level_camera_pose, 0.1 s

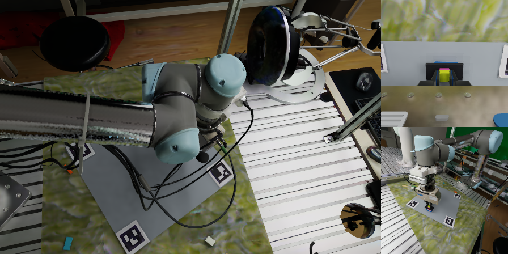R 59 751 366, -9 99 11, 59 14 -80, 15. Camera 812, 6 88 46, 100 -7 0
R515688342491599511559514420015

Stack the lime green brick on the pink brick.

R513683337499600501560502420000
